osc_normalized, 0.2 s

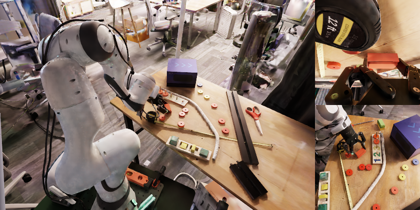R 537 45 17, 40 -49 -77, 77 64 0, 63. Camera -183 -295 781, 64 36 -68, 48 -88 -1

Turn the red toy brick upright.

[0.002, 0.003, 0.002, -0.003, -0.002, 0.003, 0.44]
